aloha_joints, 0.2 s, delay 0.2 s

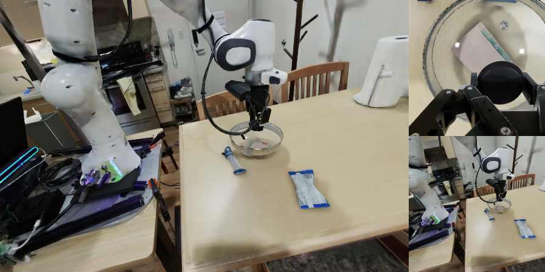R joints 7 20 -10 -126 7 144 -11, 545 -21 113, -5 1 -100, -9 100 2, 55. Camera 304 -589 479, 5 84 -53, 97 -17 -17
[0.127, 0.357, -0.167, -2.195, 0.115, 2.506, -0.197, 0.62]

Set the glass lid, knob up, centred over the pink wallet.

[0.134, 0.337, -0.172, -2.218, 0.096, 2.555, -0.171, 0.17]
